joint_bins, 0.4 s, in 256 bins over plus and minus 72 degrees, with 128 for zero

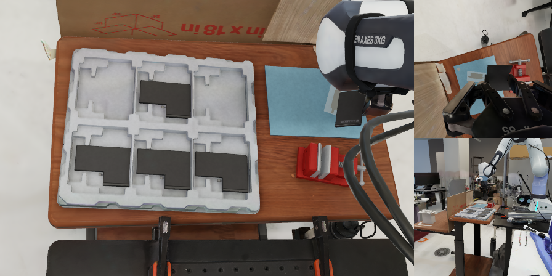R joints -15 19 -6 -124 -19 142 -77, 522 -228 125, -7 -22 -97, -95 30 0, 43. Camera 148 200 851, 38 -19 -91, -9 -98 16

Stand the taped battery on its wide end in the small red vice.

149 127 124 122 93 109 167 10
